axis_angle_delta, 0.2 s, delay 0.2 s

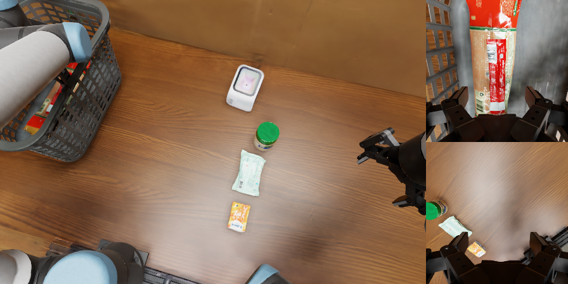R 325 -246 325, -3 1 -100, -67 -74 1, 85. L 444 598 124, -9 8 -99, -4 -100 -8, 80. Camera 141 24 820, 33 9 -94, 26 -97 0

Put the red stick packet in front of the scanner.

right position: 0.0 0.0 0.0
left position: -0.4 0.3 -3.7; rotation: 1.00 -0.01 -0.01 0.6; gripper: 4.6
